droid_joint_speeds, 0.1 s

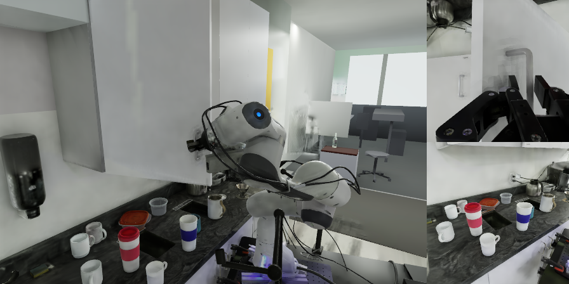R joints -36 -72 52 -90 3 82 54, 225 356 604, 69 -59 -43, 65 76 -1, 26. Camera -98 1135 817, 31 -92 -22, -95 -32 0

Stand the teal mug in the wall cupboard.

[-0.04, 0.03, 0.00, 0.20, 0.00, -0.14, 0.00, 0.70]
